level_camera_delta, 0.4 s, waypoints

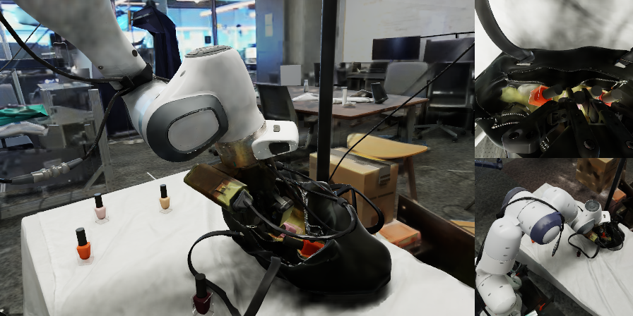R 58 319 553, 29 94 20, -57 0 82, 17. Camera 421, -1 31 95, 100 4 0

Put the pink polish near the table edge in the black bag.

R507512511500500499483
